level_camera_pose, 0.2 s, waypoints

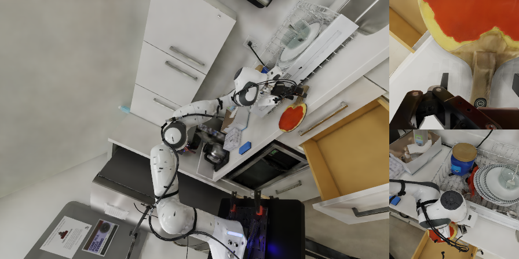R 147 520 802, 14 99 3, -30 1 95, 80. Camera 542, -29 15 94, 46 89 0
R537630450514599503470501595080

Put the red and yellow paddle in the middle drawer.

R539631452516599506470499595076
